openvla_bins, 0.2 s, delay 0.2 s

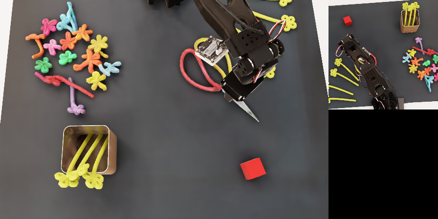R 129 -28 568, 1 26 96, 71 -68 18, 16. Camera 561, 0 -24 -97

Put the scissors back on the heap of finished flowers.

130 124 121 138 122 130 67
